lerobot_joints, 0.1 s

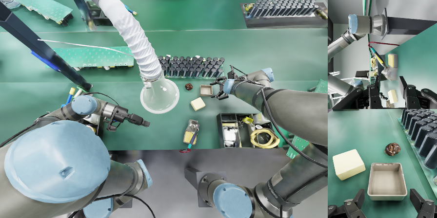R joints -102 -127 -105 -48 138 -103, 569 -307 22, 7 76 -64, 100 -8 0, 87. L joints -59 -101 -127 -109 50 -105, 321 92 130, -30 -90 -31, 10 29 -95, 40. Camera 164 3 807, 34 0 -94, -1 -100 0
{"right_j1.pos": -102.4, "right_j2.pos": -127.0, "right_j3.pos": -104.6, "right_j4.pos": -48.3, "right_j5.pos": 138.0, "right_j6.pos": -102.7, "right_grip.pos": 99, "left_j1.pos": -58.7, "left_j2.pos": -101.5, "left_j3.pos": -127.0, "left_j4.pos": -109.0, "left_j5.pos": 50.4, "left_j6.pos": -104.6, "left_grip.pos": 45}

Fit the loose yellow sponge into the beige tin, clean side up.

{"right_j1.pos": -102.4, "right_j2.pos": -125.2, "right_j3.pos": -104.0, "right_j4.pos": -51.1, "right_j5.pos": 136.7, "right_j6.pos": -103.6, "right_grip.pos": 100, "left_j1.pos": -58.7, "left_j2.pos": -101.5, "left_j3.pos": -127.0, "left_j4.pos": -109.0, "left_j5.pos": 50.4, "left_j6.pos": -104.6, "left_grip.pos": 46}
